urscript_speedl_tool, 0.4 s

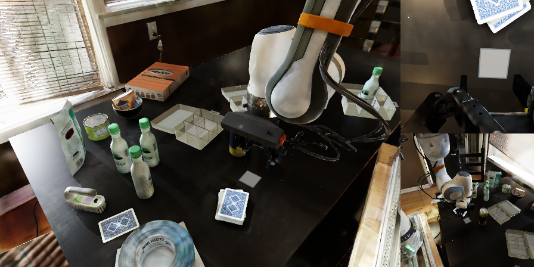R 141 476 493, 1 100 -2, -80 2 60, 59. Camera 546, -2 60 80, 100 3 0

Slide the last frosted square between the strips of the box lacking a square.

speedl(in_tool([0.017, 0.006, 0.012, 0.01, 0.01, 0.03]), a=5)
rq_move(84)
